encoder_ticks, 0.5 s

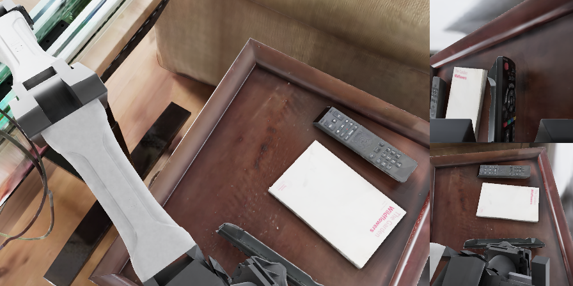R joints -21 155 135 -47 -46 0, 551 -81 295, 51 58 -64, 0 -74 -67, 16. Camera 540 -226 1025, -22 34 -92, 85 53 0
1808,3815,3579,1518,1520,2054,16

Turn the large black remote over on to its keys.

1808,3828,3562,1532,1498,2066,0
